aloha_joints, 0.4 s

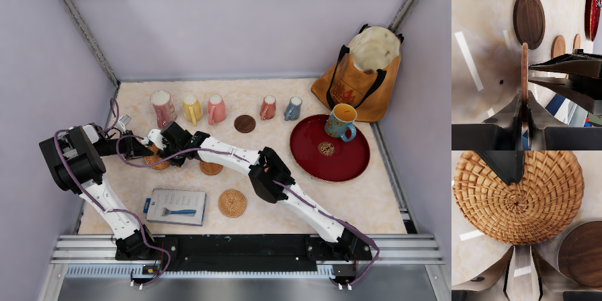R joints 59 154 136 -30 -10 -12, 317 260 19, 19 66 -72, 96 -28 0, 19. L joints 30 117 72 -52 63 31, 335 338 55, 39 -80 -46, -16 -55 82, 6. Camera -107 17 855, 49 4 -87, 1 -100 -4
[0.515, 2.049, 1.259, -0.907, 1.093, 0.544, 0.07, 1.031, 2.680, 2.378, -0.519, -0.173, -0.216, 0.22]

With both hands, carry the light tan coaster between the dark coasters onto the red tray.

[0.469, 1.953, 1.215, -0.894, 1.113, 0.446, 0.00, 1.025, 2.640, 2.348, -0.531, -0.179, -0.222, 0.21]
